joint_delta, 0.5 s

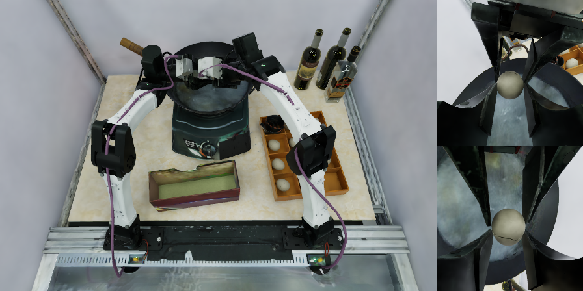R joints 29 122 133 -49 -21 -66, 495 -5 274, 46 67 -58, 80 -2 61, 41. L joints -13 119 99 23 74 25, 486 23 290, 4 -100 2, -89 -5 -46, 40. Camera -154 -25 959, 48 3 -88, 0 -100 -4

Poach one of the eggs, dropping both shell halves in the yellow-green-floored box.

R522387349520562585489 L529336374363516583489
